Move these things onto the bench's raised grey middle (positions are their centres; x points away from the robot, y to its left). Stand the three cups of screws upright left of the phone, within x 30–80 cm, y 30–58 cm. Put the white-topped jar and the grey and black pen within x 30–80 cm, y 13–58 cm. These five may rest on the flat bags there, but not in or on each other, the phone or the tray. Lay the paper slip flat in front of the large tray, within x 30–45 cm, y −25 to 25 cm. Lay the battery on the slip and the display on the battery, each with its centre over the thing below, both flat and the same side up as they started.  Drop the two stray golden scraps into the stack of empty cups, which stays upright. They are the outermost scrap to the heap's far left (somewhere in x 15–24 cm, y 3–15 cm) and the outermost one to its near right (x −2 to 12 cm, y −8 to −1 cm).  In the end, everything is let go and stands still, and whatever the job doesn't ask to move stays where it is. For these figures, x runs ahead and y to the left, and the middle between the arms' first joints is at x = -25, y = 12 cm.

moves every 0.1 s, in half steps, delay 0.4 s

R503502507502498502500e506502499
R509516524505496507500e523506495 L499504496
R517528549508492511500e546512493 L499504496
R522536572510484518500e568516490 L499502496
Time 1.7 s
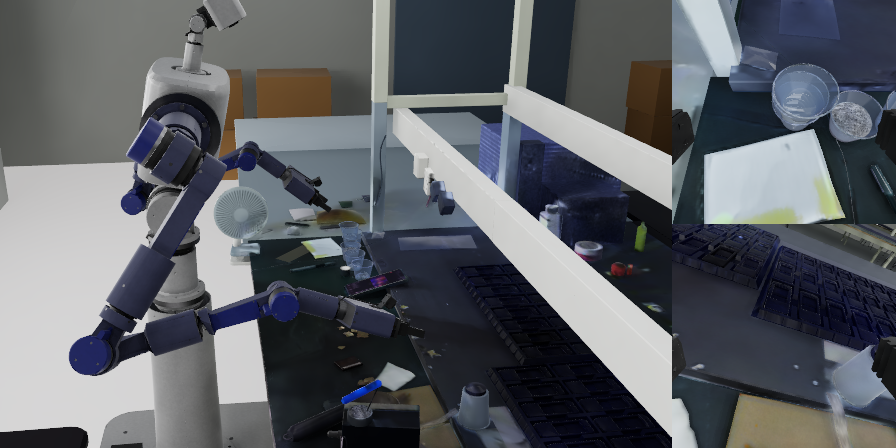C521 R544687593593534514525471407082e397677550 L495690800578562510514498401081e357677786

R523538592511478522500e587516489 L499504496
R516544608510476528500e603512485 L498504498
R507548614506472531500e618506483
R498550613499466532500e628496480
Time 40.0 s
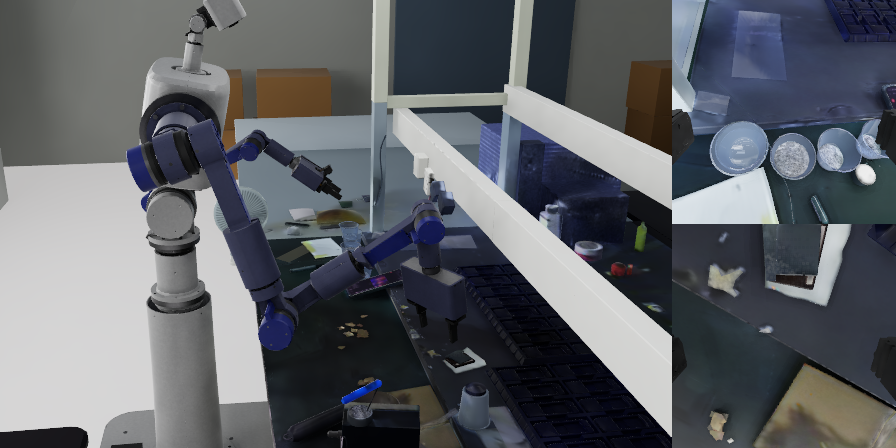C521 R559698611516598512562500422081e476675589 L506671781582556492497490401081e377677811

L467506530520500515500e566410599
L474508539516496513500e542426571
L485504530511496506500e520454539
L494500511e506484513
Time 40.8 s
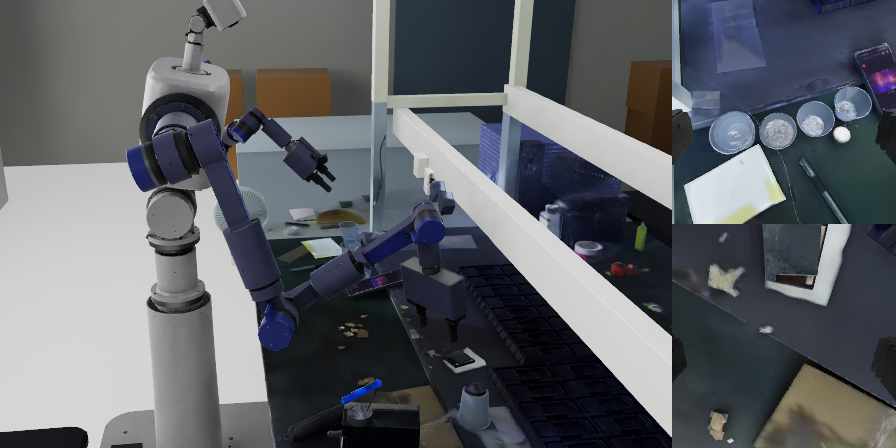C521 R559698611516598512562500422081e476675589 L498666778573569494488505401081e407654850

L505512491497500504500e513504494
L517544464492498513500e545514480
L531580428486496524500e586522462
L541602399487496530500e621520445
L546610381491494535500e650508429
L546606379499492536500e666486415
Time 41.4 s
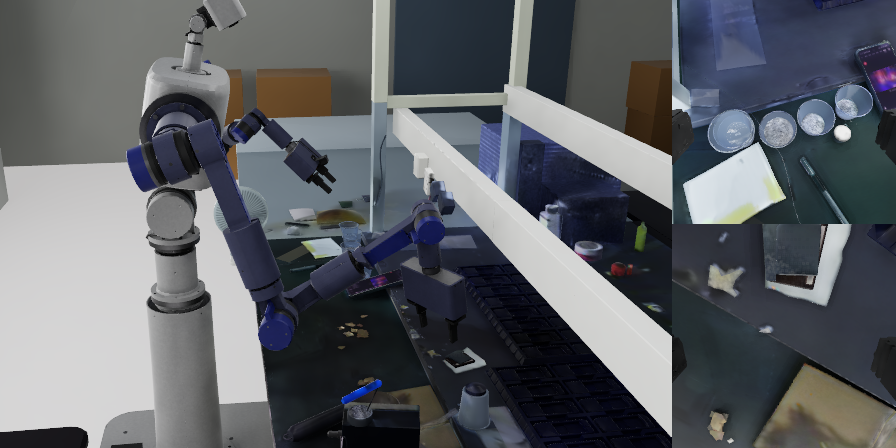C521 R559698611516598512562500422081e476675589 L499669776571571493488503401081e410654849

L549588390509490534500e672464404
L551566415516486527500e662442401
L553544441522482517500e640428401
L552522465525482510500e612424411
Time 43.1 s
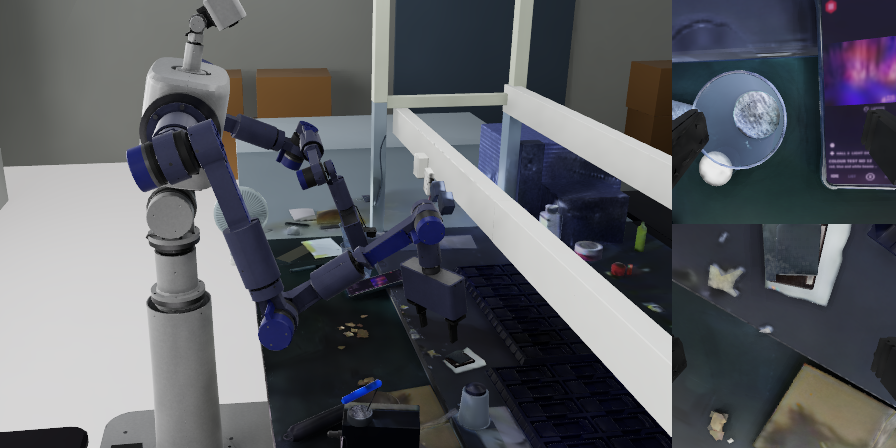C521 R559698611516598512562500422082e476675589 L522708737533593517514513402060e476637809

L499514504
L499514504
L499516504
L502520502
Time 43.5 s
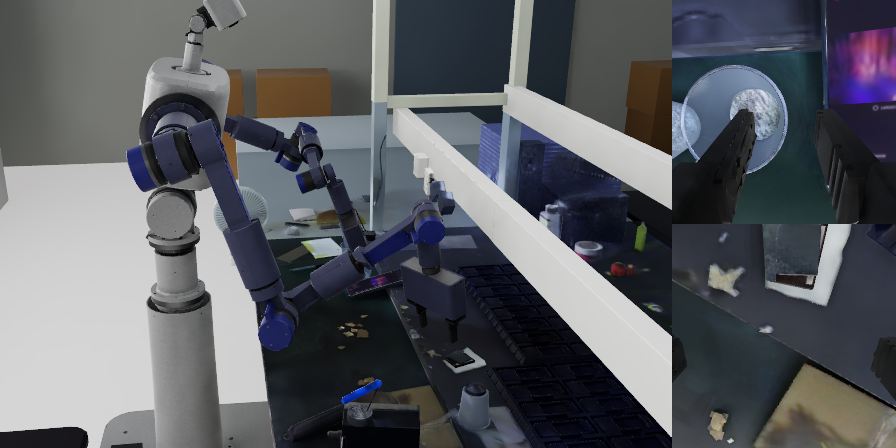C521 R559698611516598512562500422082e476675589 L521711738533593517514513402025e475639809

L504520501
L504520501
L502514502
L500506502
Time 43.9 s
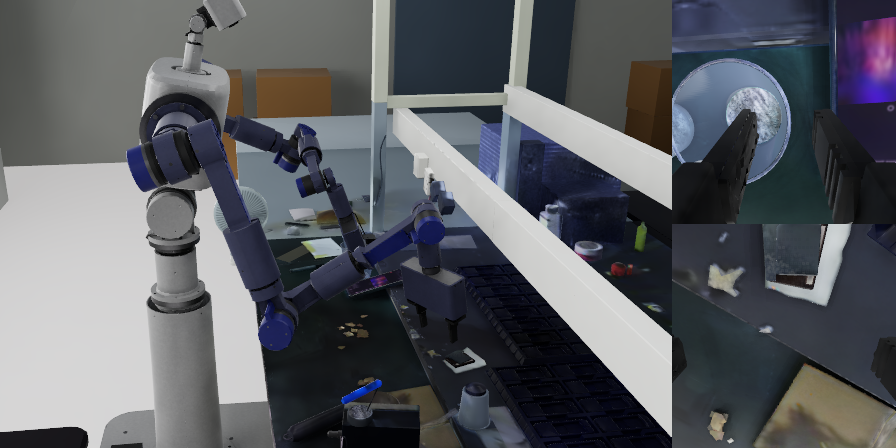C521 R559698611516598512562500422082e476675589 L522714738533593517514513402024e474640810

L500504500
L500506500
L500504500500500500477
L500502500500500500477
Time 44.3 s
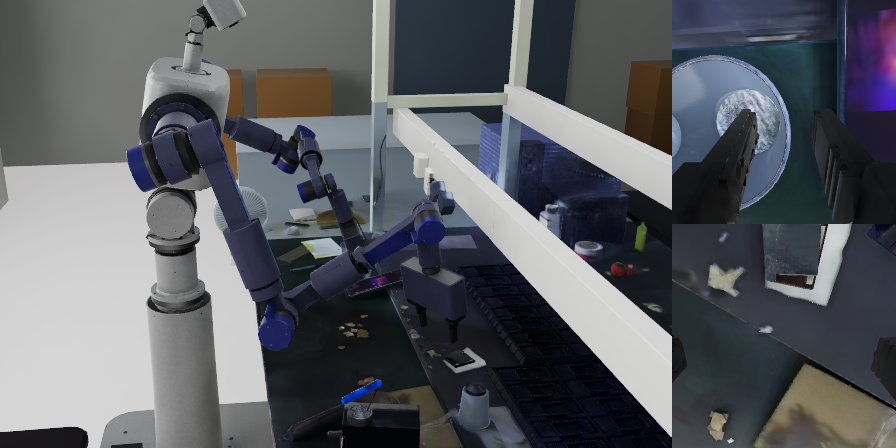C521 R559698611516598512562500422082e476675589 L522717739533593517514513402024e474641810

L500500500500500500490
hold
hold
hold
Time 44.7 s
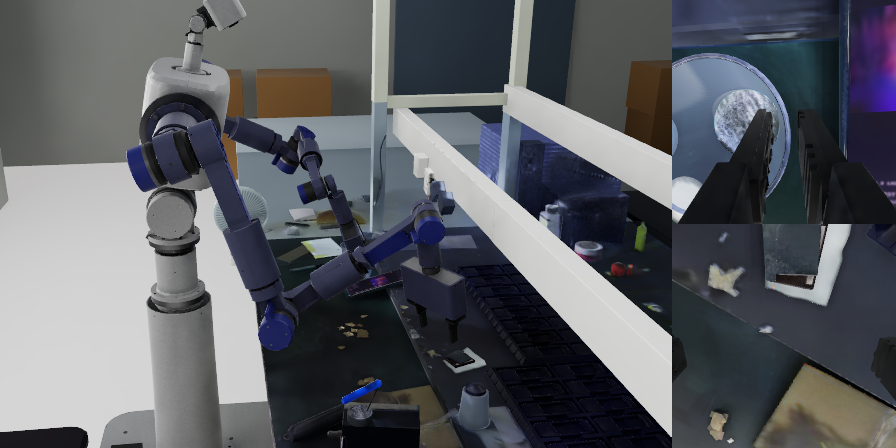C521 R559698611516598512562500422082e476675589 L522718739533593517514513402007e474641809

L500486500
L500472500
L500454500
L502438500
L502462500
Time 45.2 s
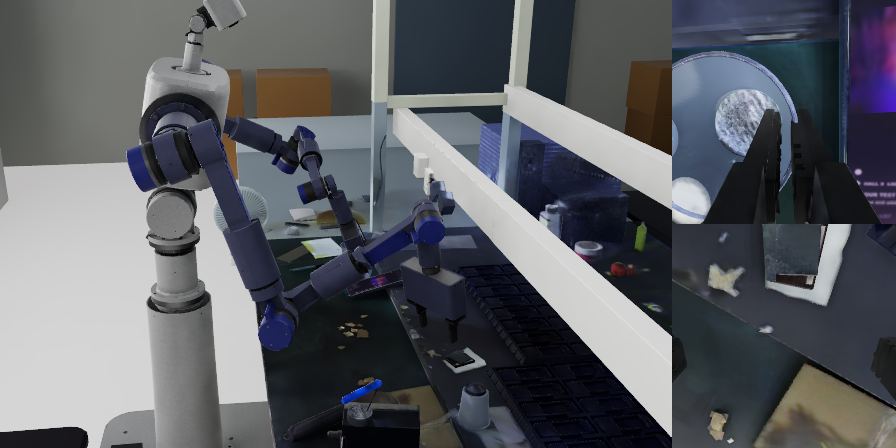C521 R559698611516598512562500422082e476675589 L522718739532593517514513402004e474640810

L502490500
hold
hold
L518502503e502498498
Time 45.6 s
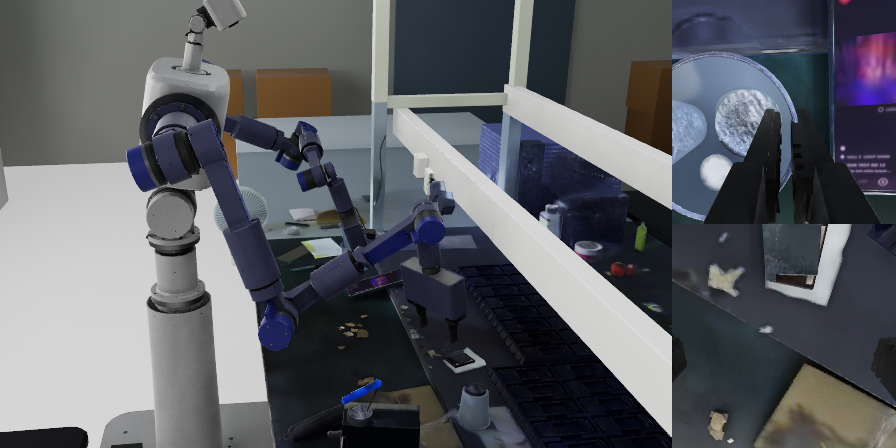C521 R559698611516598512562500422082e476675589 L522708738533593517514513402004e475638810

L563506513e507492493
L607504526e514484486
L630500535e517480482
L620496538e517482482
L577494526e510488487
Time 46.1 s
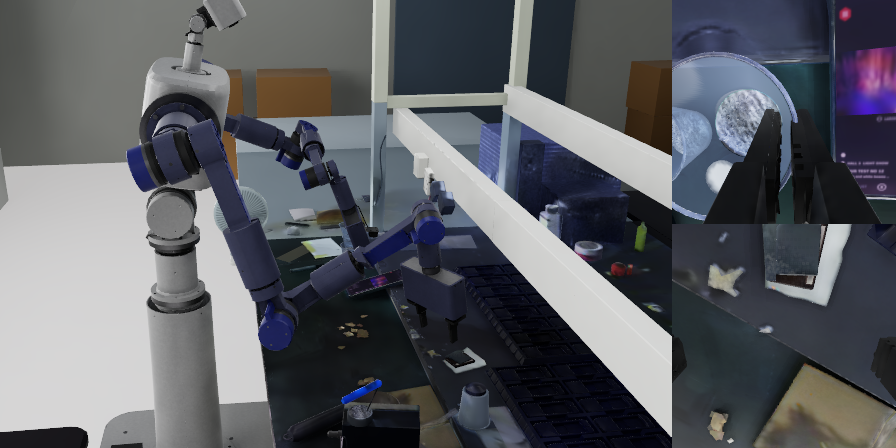C521 R559698611516598512562500422082e476675589 L526708740532593517514513402004e476637810

L529496510e505496495
L504500501
hold
hold
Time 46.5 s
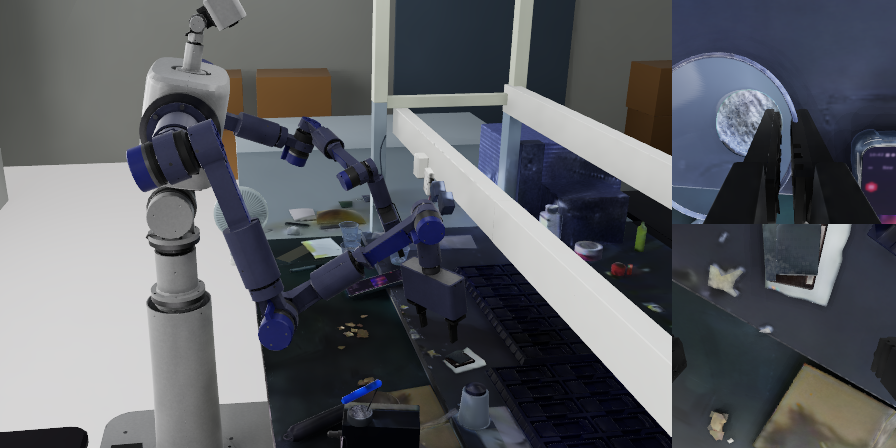C521 R559698611516598512562500422082e476675589 L550709748532593518514514402004e479633808

hold
L500510500
L500520500
L500518500
L500512500
L500504500500500500516
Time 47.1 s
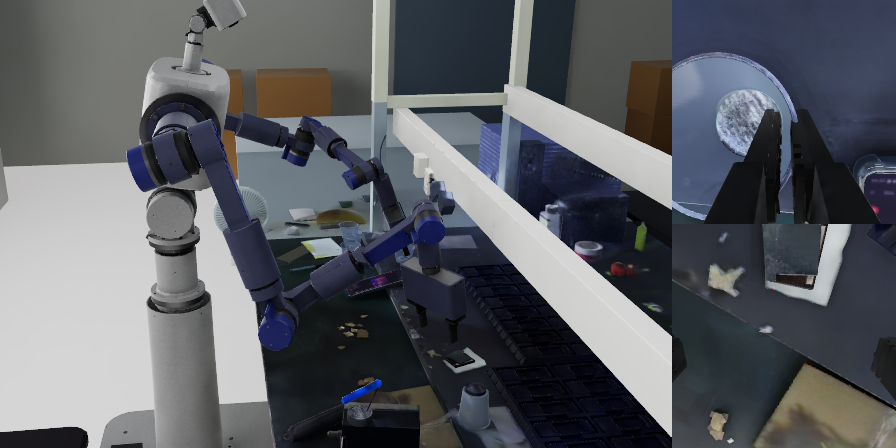C521 R559698611516598512562500422082e476675589 L552708748533593517514513402004e479633807

L498502500500500500516
L500500500500500500509
hold
hold
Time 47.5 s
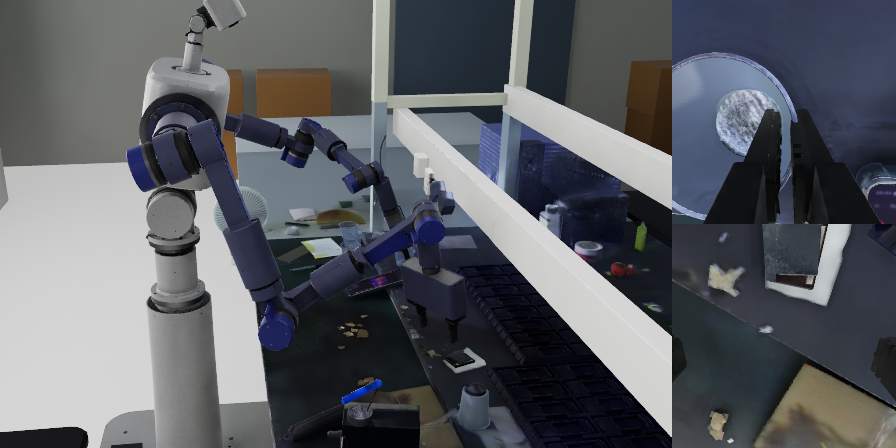C521 R559698611516598512562500422082e476675589 L552711748533593517515513402007e479634806

hold
L494486497
L491472495
L489462494
L485456492
L454450507
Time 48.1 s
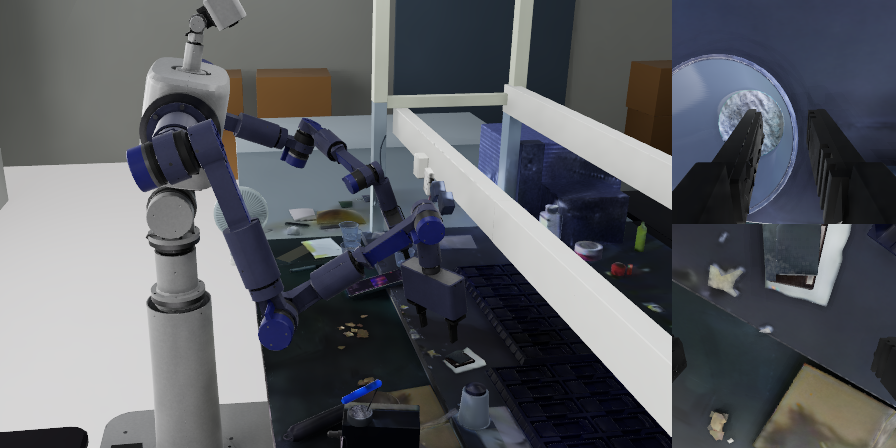C521 R559698611516598512562500422082e476675589 L552711748533593517514513402019e479634806

L426444521
L455468518
L491492507
hold
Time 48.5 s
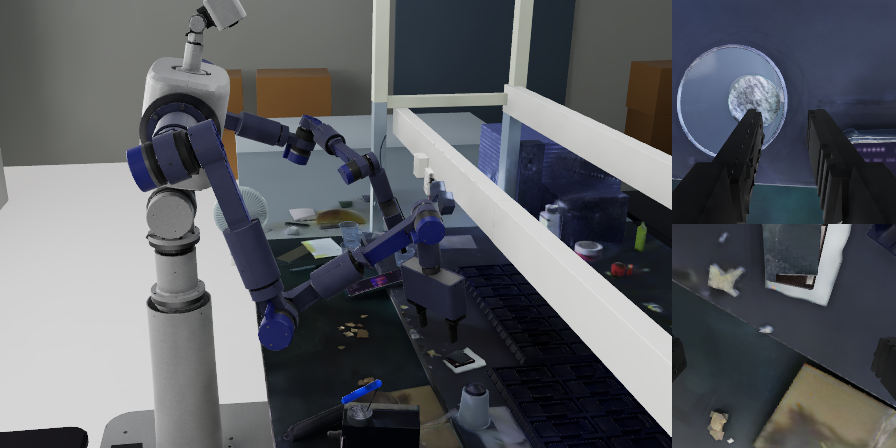C521 R559698611516598512562500422082e476675589 L547703746533593517513513402019e479632808

hold
L472520510e484518514
L407562531e445556546
L356584543e413578566
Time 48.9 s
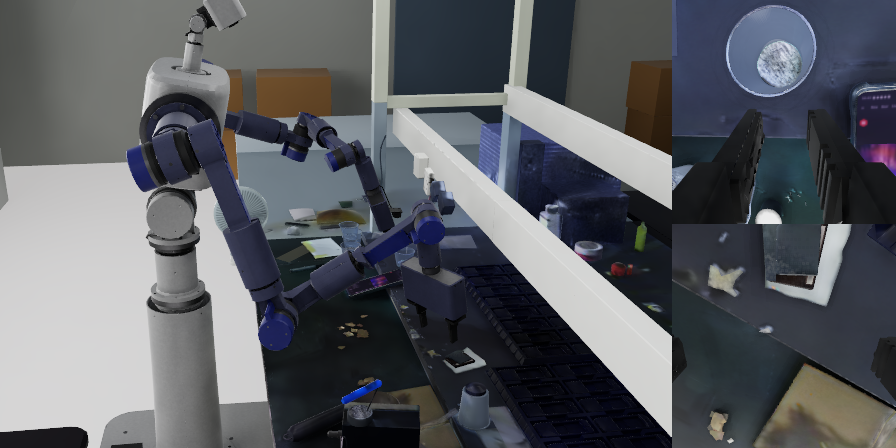C521 R559698611516598512562500422082e476675589 L540697748532593517514513402019e476632815

L375564536e423562553
L443526518e464526523
L489506504
hold
hold
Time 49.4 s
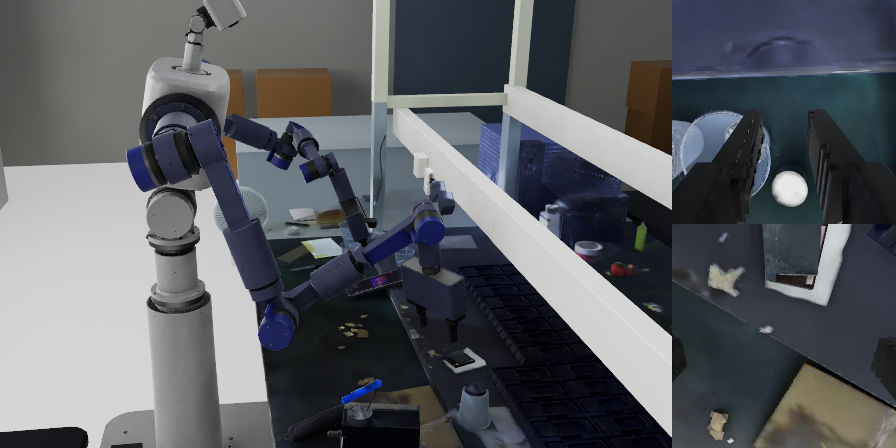C521 R559698611516598512562500422082e476675589 L517710755532593517514513402019e466641823

hold
L502506502
L502512502
L499512504
L500512502
L502516502
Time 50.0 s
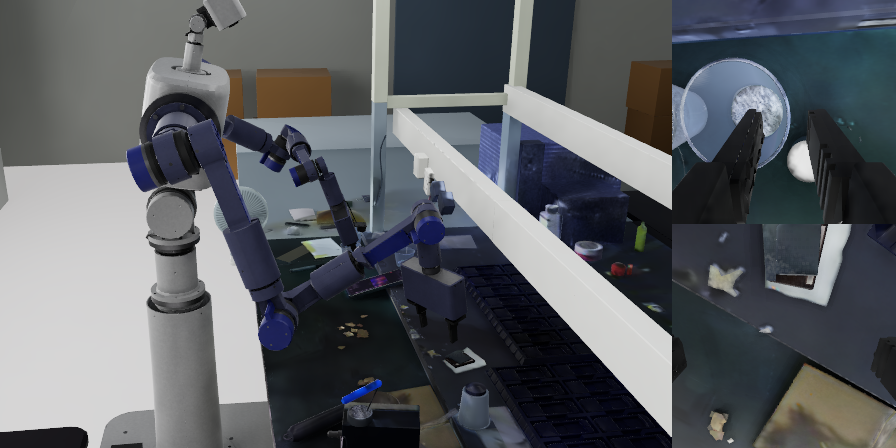C521 R559698611516598512562500422082e476675589 L516710756532593517514513402019e463644825

L502520502
L504520503
L504520503
L502512500
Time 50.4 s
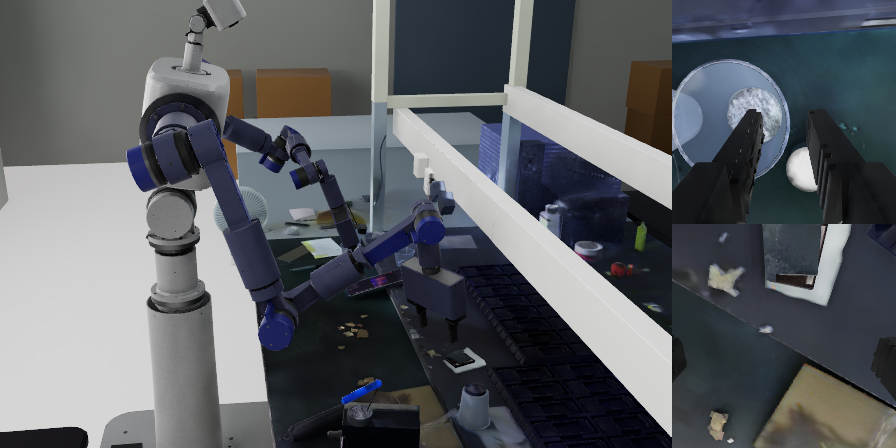C521 R559698611516598512562500422082e476675589 L516713756533593517514513402019e462645825

L500508500
L500506500
L500504500
L500502500500500500481
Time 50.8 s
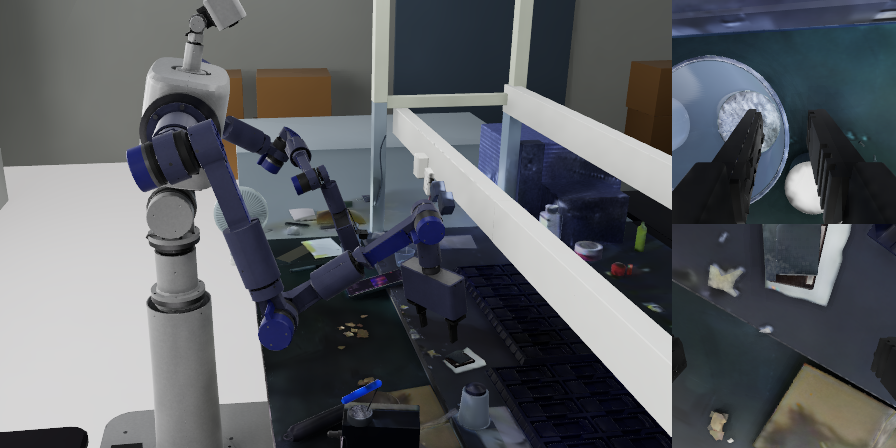C521 R559698611516598512562500422082e476675589 L517717756533593517514513402019e461646825

L500500500500500500481
L500500500500500500493
hold
hold
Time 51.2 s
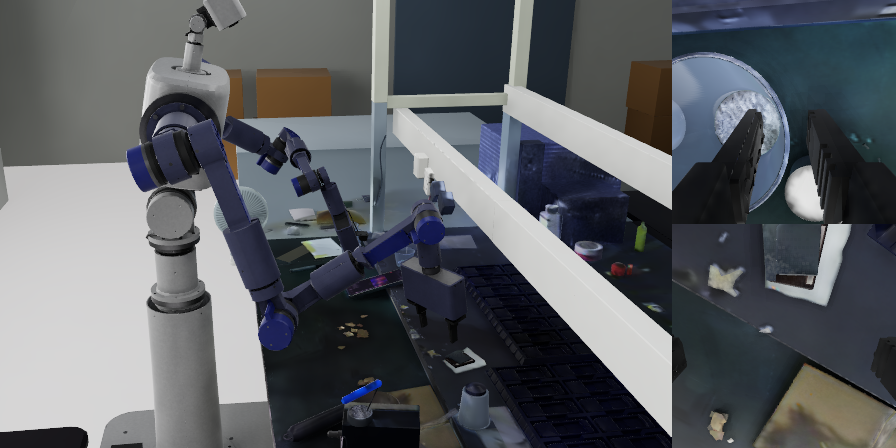C521 R559698611516598512562500422082e476675589 L517718757533593517515513402007e461646825

hold
L501494494
L502486488
L504456488
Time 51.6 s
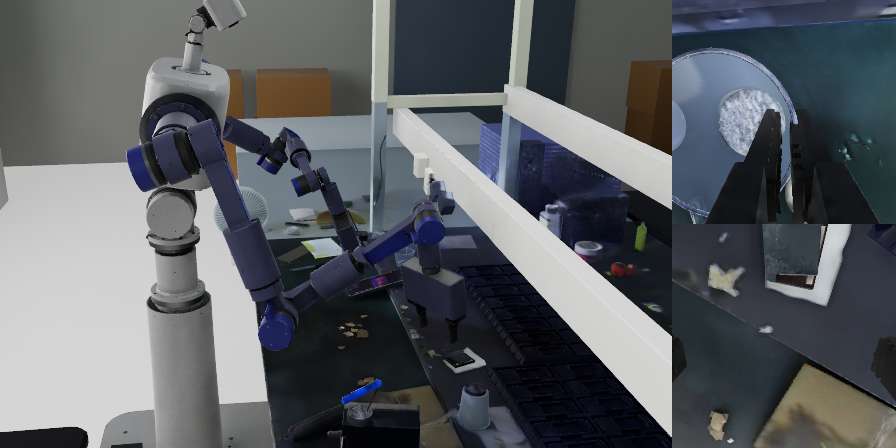C521 R559698611516598512562500422082e476675589 L517718757533593517515513402003e462646825

L503428492
L537428511
L570440531
L545466521
L511490506
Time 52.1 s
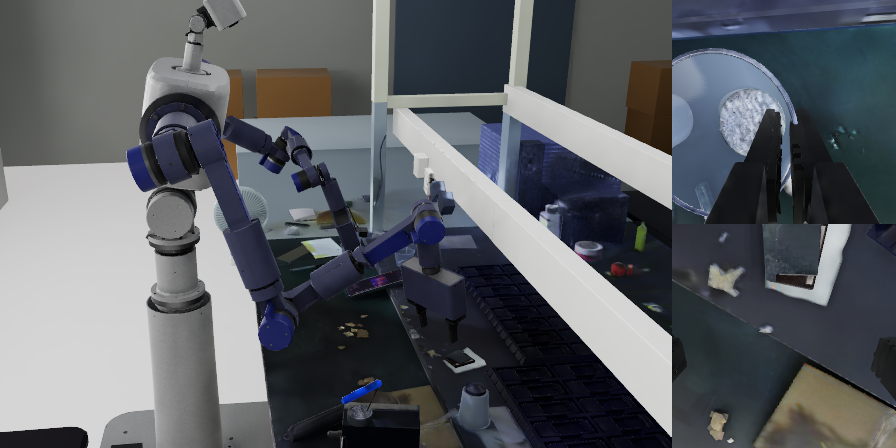C521 R559698611516598512562500422082e476675589 L517710755532593517514513402003e464643824

hold
hold
hold
L527508508e510484499
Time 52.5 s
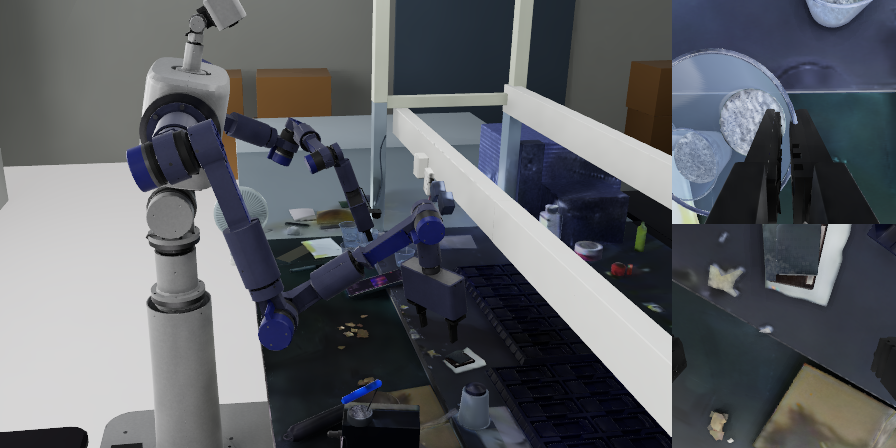C521 R559698611516598512562500422082e476675589 L526701759533593517515513402003e467638825

L588524533502502502498e530448500
L639520561e542420502
L619502560498496498498e532434503
L556492531e514468504
L511496508
hold
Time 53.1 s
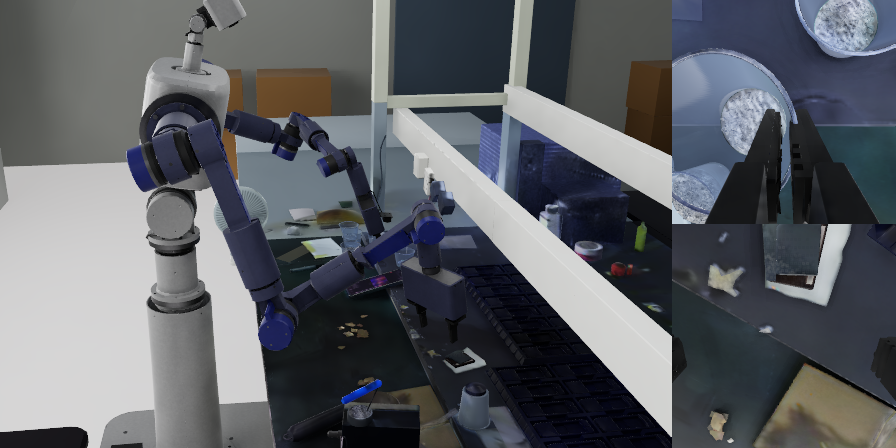C521 R559698611516598512562500422082e476675589 L538705763531593517513514402003e470633825

hold
hold
L500506500
L500514500
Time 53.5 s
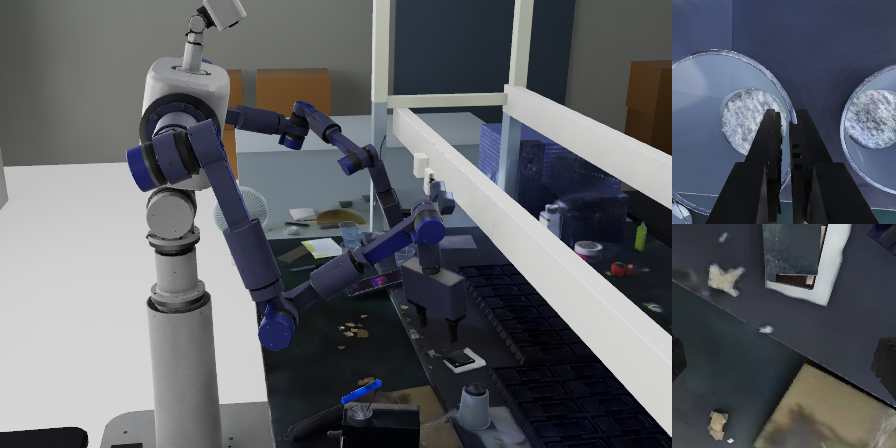C521 R559698611516598512562500422082e476675589 L549705769532593517515513402003e474625826

L500518500
L500518500
L500516498
L500516498
L500514500
L500510500
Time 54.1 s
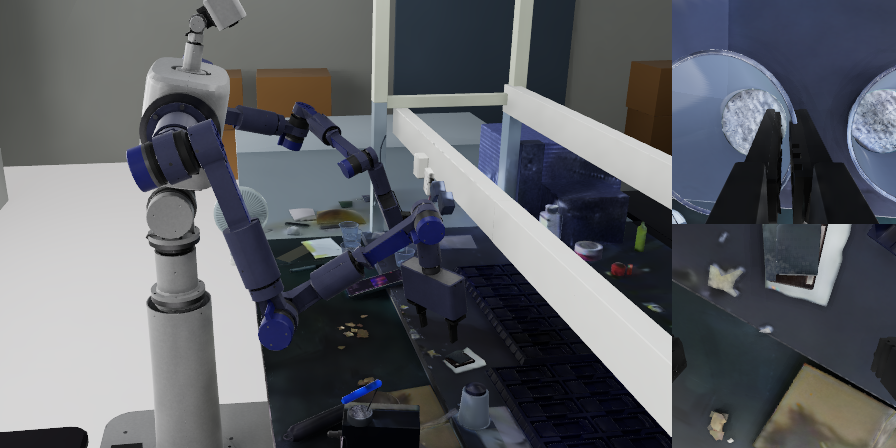C521 R559698611516598512562500422082e476675589 L549708769532593517515513402003e474626825

L500506500500500500517
L500502500500502500517
L500500500500500500509
hold
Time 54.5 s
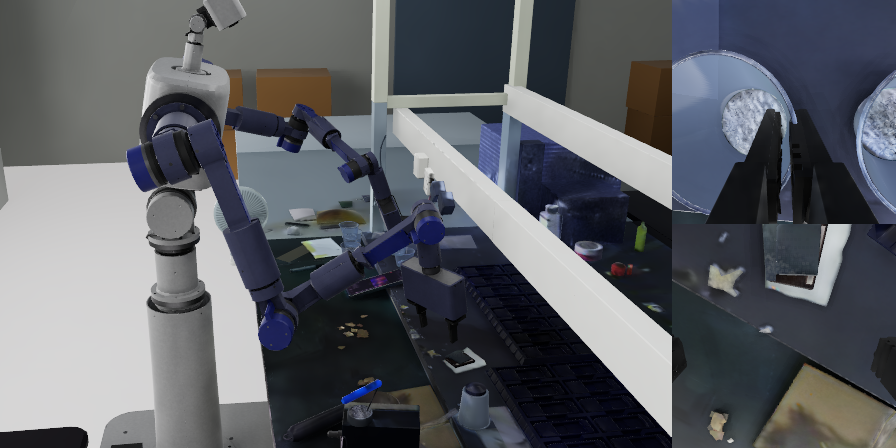C521 R559698611516598512562500422082e476675589 L549710769532593517515513402003e473627825

hold
hold
L494486497
L491472495
